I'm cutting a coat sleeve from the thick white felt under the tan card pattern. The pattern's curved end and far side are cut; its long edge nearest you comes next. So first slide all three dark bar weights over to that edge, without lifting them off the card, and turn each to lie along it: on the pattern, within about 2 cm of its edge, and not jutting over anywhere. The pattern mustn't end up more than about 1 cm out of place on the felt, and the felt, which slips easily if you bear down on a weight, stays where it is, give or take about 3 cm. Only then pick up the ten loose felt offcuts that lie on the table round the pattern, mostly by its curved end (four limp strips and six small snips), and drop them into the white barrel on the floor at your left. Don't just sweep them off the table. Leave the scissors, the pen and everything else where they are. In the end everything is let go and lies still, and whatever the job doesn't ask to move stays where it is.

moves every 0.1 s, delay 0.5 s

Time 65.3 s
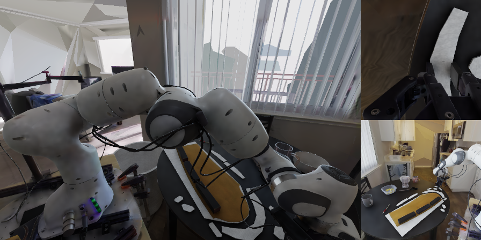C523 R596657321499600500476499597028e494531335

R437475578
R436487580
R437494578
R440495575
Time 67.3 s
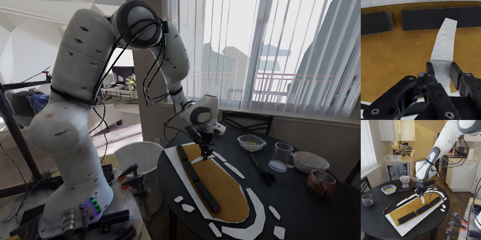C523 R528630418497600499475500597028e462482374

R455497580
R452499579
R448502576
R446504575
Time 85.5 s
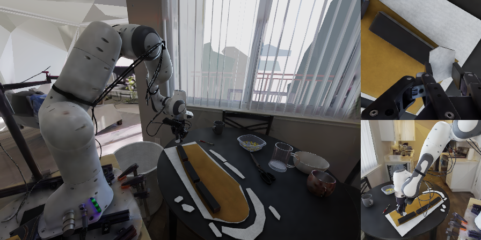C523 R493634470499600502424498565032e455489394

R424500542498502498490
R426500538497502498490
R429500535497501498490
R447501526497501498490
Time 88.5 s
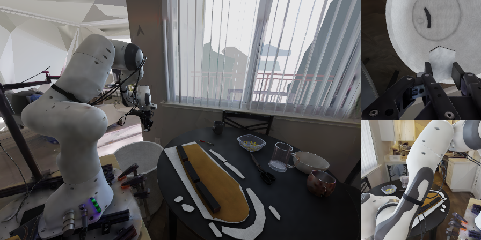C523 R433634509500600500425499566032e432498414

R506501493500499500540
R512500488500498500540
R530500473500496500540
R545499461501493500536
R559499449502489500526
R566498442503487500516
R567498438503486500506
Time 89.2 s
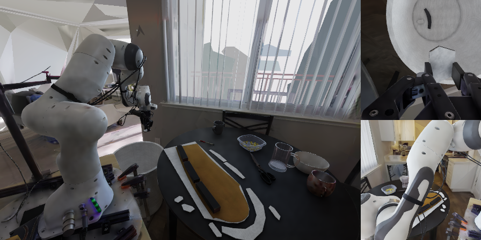C523 R433634508499600500425500566036e432498413

R565497437503486500500
R563496438503486500500
R562496439503485500500
R563496441504485499500
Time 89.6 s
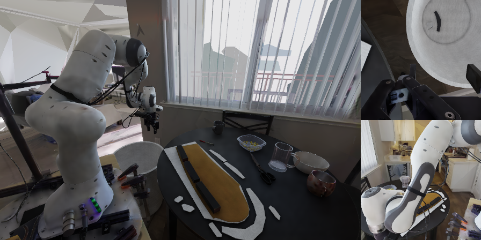C523 R447635496500600498421501562074e437494408

R564496442504485499500
R564497443504485499500
R564497444504485499500
R565497446504485499500
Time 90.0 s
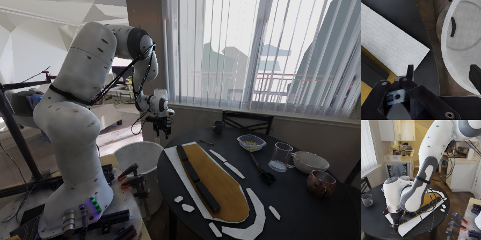C523 R468635476499600497414501552076e447488398

R566497447504485499500
R567497447504485499500
R568498448504485499500
R569498448503485498500
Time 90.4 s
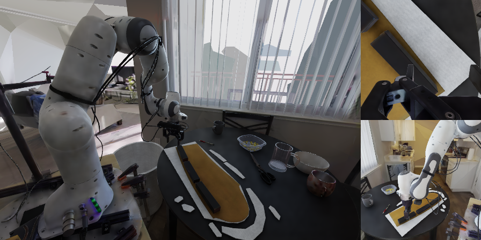C523 R489635455499600497408500540076e455485387

R571499449503485498500
R573500451503485498500
R574502451502485499500
R576505451502486500500
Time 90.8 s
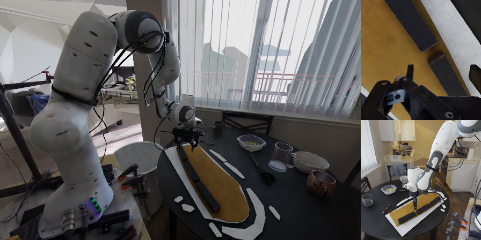C523 R509635436498600497404499528076e462484377

R577507451502486500500
R578509452502485500500
R579511451502485500500
R580511451502485500500
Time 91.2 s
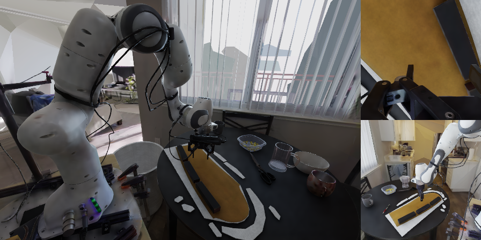C523 R528633416500600498401500515076e467484366

R581512451502486500500
R583512451502488500500
R584513450502490500500
R584517450502493500500
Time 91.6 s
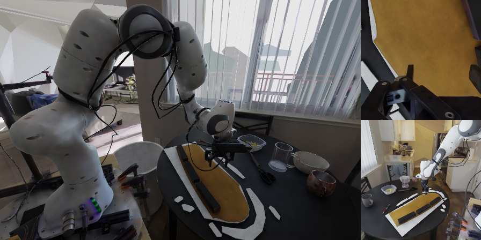C523 R548632396500600498400500502076e473488356

R584522449502495500500
R579534454503496500500
R573545459503497499500
R556555474503498499500
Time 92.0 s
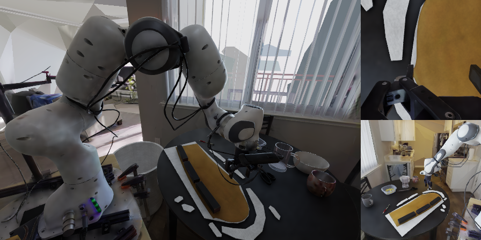C523 R569632378500600498400500490076e480495348

R541561487
R527556498
R520548503
R516536504
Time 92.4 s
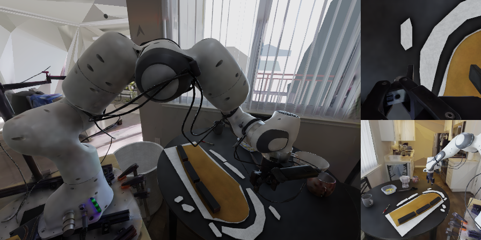C523 R588634360499600498401499486076e487508341

R515528503
R514522502
R512520501499498498500
R511519500
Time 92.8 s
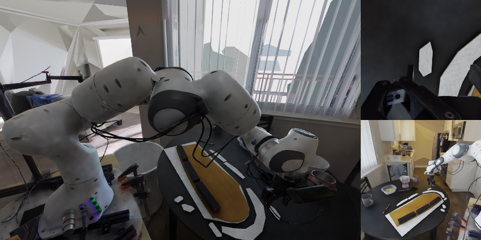C523 R597647354498600501401499486076e493525339

R510518500
R509516500
R508514500
R508512500
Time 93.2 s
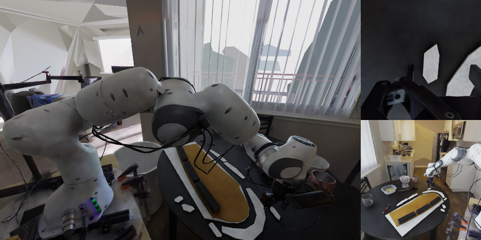C523 R598653355498600501401499486076e494531340

R508511500498498498500
R508511500498498498500
R508511500
R508510500
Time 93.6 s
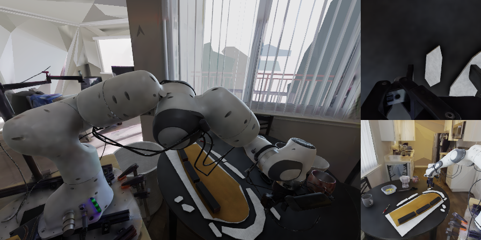C523 R599655355499600502401499486076e495534340

R507507501
R506504500
R504500500
R503498500
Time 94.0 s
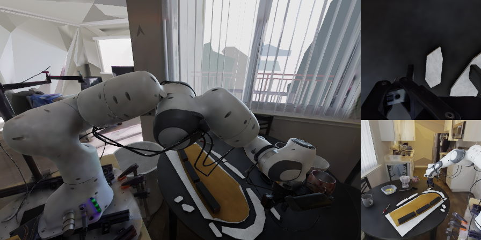C523 R599656355499600501401499486076e495534341

R501498500
hold
hold
hold
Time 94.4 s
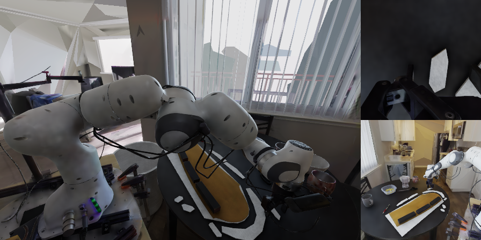C523 R600659355500600499401499484076e495537342

R498500500
R497500500
R497500500
R497500500
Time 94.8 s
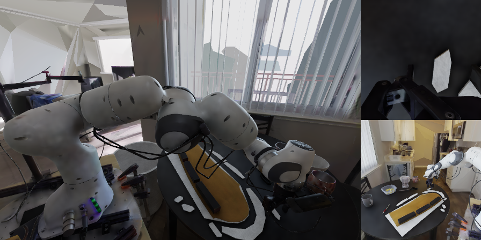C523 R601658355500600500401500485076e495538342

R498500500
R498499499
R499498499
R499498500
R499498500
R499498501
R499498501
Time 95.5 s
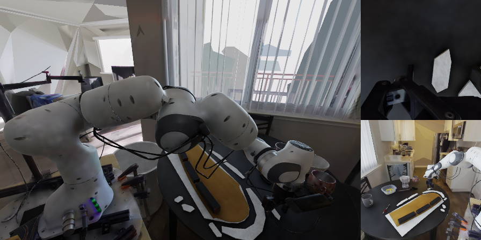C523 R601659355501600500401500485076e495538342

R499498501500500501460
R499498500500500501460
R499498500500500501460
R499498500500500501460
R499499501500500501460
R498499501500500501460
R498500500500500501468
R498501501500500501479
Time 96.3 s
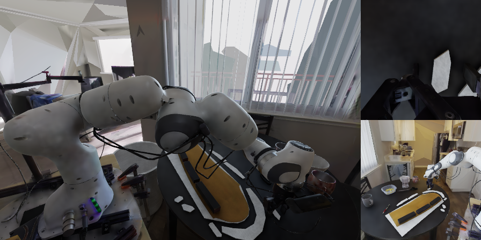C523 R601659355501600500401501485058e495538342

R498501501500500501479
R498501500500500501479
R498501500
hold
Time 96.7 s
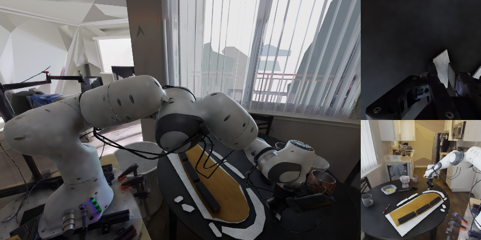C523 R601658355501600500401501485021e495537342

hold
hold
R500493501
R500485501
R497462505
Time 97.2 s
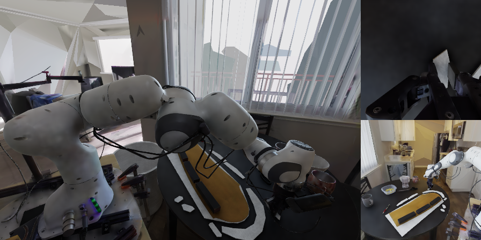C523 R601658355500600500401500485021e495537342

R493442508
R476435525
R458436540
R441452554
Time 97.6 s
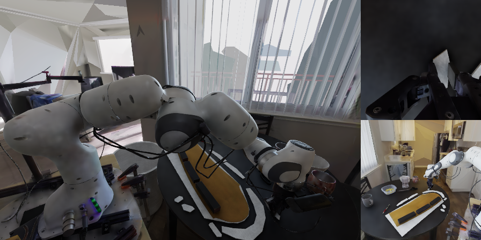C523 R600658355500600500401500485021e495536342

R432468562
R429482564
R429491564499502497490
R432494562499502497490
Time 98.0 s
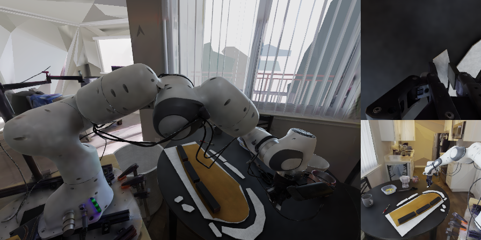C523 R599645360500600501401500483021e493526343

R436494561499502496490
R439493562499502495490
R442491563499501495490
R443491564499501495490
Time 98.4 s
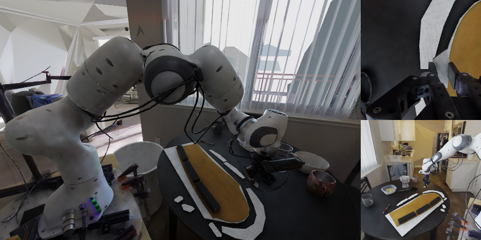C523 R581636380497600501402497483021e488508348

R445491565500501495490
R447491565500501494490
R448492566501501494490
R448492567501501494490
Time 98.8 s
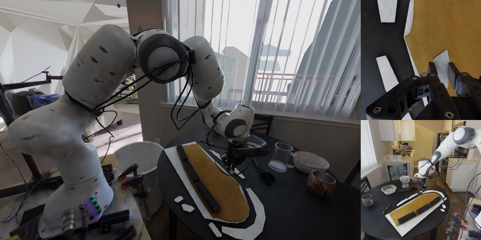C523 R560637401495600500401495484021e482498356

R449492568501502494490
R449492569501502495490
R449492569501501495490
R448493569502501495490
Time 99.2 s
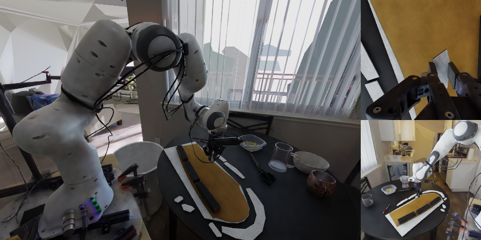C523 R540636421495600499402495483021e476493365

R448493569502501495490
R446494567502501495490
R445494567502501495490
R443494567503502495490
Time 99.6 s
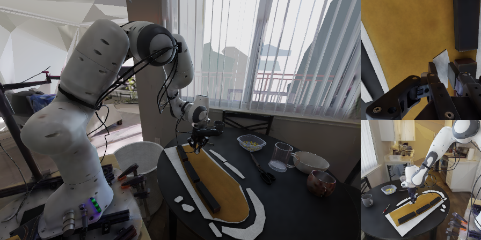C523 R521636441495600498401495484021e470491375

R442494567503502496490
R440495566503502496490
R439497565503501496490
R437499563502501497490
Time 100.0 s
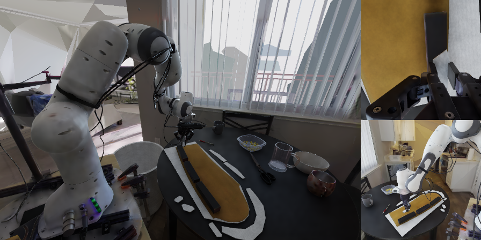C523 R500636460496600498402496483021e464491385

R435502562502501497490
R433503560501502498490
R431504559501502498490
R433504556
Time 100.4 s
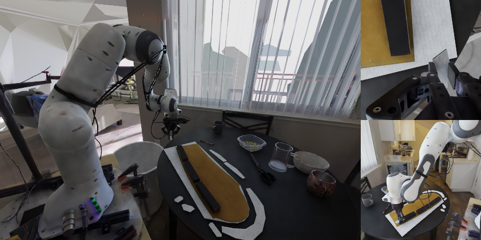C523 R478634477497600498401497484021e456491394

R436504554502502498490
R453504545502502498490
R469504537502502498490
R489504527502502498490
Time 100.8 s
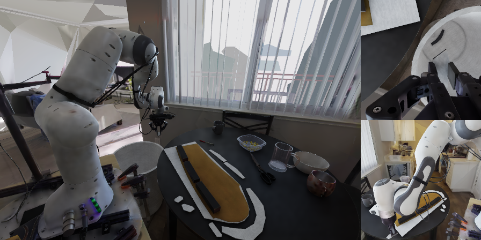C523 R455633491498600499401498483021e447493402

R502504521502502498490
R507504517502502498490
R508503515
R507503515
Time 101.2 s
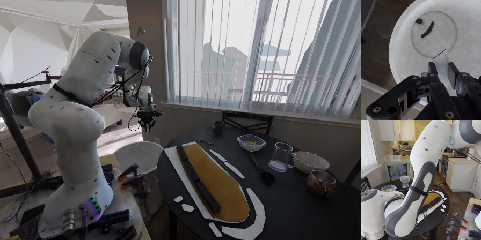C523 R434633502498600498401498483021e439496409

R507503514
R505503512
R503503509
R501502505
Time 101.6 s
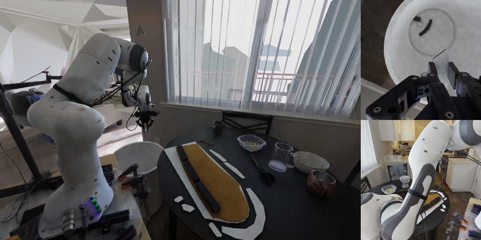C523 R431634505498600499401498483021e438498411

R499500502
hold
R498498499
R498498499
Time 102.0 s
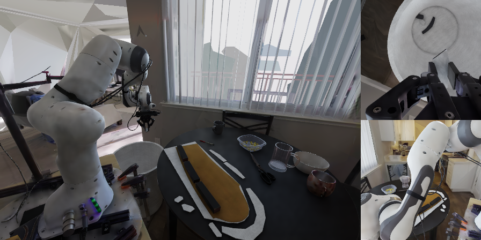C523 R432634507500600500401500485021e438499412

R498498498
R499498498
R499498498
R500498498
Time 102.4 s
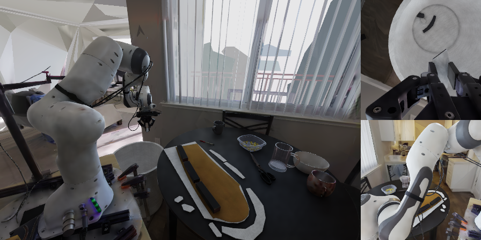C523 R433635508500600500401500485021e439500413

R500498498
R500498498
R500498498
R500498498
R500498498
R500498498
R500499498
R500499498
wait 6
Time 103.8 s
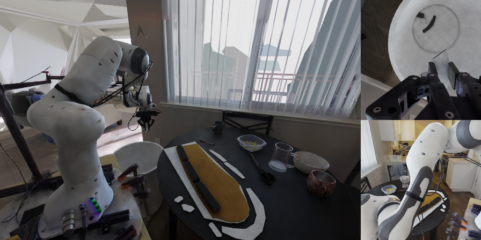C523 R432634508500600500401500485021e438500413

R506500494500500500540
R512500488500501500540
R529500471500504500540
R543500456501507500540
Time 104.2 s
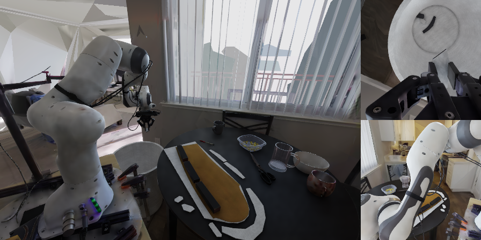C523 R432634508500600500401500485021e438500412

R556500443502510500536
R563499434502511500526
R564498429502512500516
R562496428502512500506
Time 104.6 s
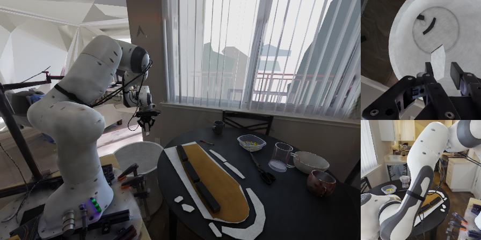C523 R434635506500600499401500486036e439499411

R560495429503512501500
R559495430503511501500
R560495432503511500500
R560495433503511500500
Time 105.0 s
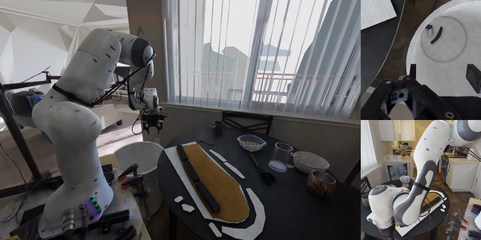C523 R451636490501600497400500496073e445493404

R560496435504511500500
R560496436504511500500
R562496437504511500500
R563497437503511499500
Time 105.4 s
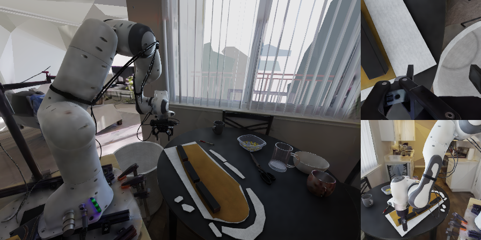C523 R471636467500600497401500511077e451486393

R564497438503511499500
R564497439503510499500
R564498440504510499500
R565498440504510499500
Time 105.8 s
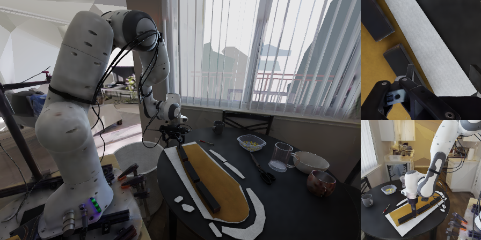C523 R490636444499600497403500524077e455482382

R567499440503511498500
R570500441503511498500
R572501442503511498500
R573504442502510499500
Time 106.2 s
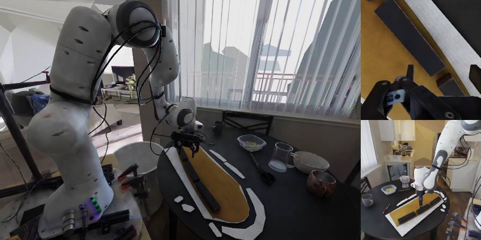C523 R509635422499600497407500537077e460480372

R573507441502510500500
R574510441501510501500
R575512441502509501500
R576513441502508501500
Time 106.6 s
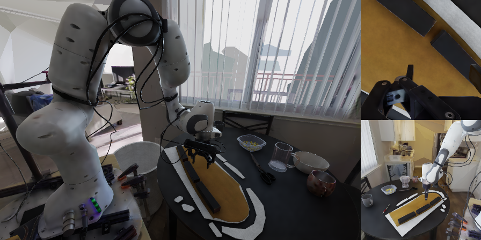C523 R527634401500600498413501550077e464481363

R577516440502505501500
R577520440
R574531444
R570542449
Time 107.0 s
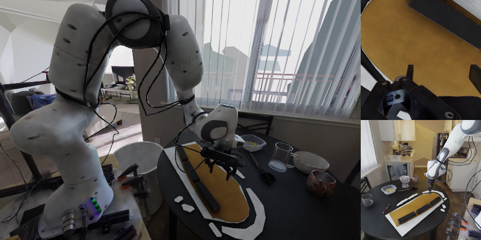C523 R546632379501600498421502561077e469483354

R554553466
R540560481
R527557495
R520550502
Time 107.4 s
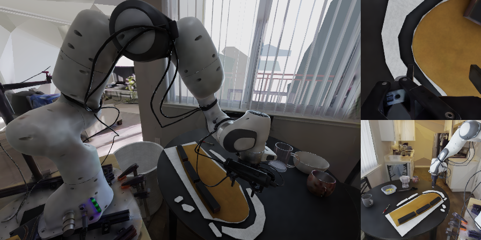C523 R565632359500600498426502567077e477491347

R517539503
R516531502
R515525502500498498500
R515522501500498498500
